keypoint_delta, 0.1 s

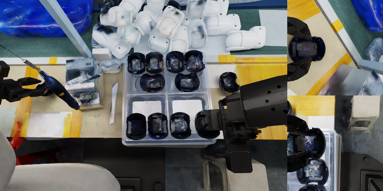R 200 623 64, 0 100 1, -100 0 -2, 38. L -506 725 263, 35 82 45, 78 0 -62, 49. Camera 789, -4 96 27, 100 5 0

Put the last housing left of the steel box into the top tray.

R497515499487500498512500499 L509519508495500502502500497
